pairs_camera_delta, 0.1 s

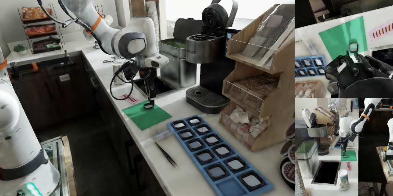R 18 8 839, 12 86 49, -20 -46 87, 28. Camera 468, -9 -87 -49

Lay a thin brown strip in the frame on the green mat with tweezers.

position x=-2 y=+21 z=-48 rotation rx=+1.2 ry=+11.5 rz=+3.9 grip=+1
